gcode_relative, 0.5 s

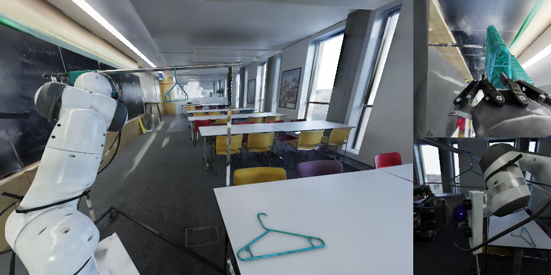R 281 779 641, -8 100 1, -1 -1 100, 41. Camera 54 -458 683, 70 65 -28, 67 -74 -3

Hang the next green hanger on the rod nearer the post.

G91 G1 X-0.2 Y-0.1 Z-0.3 A0.0 B0.0 C0.0 S41.1
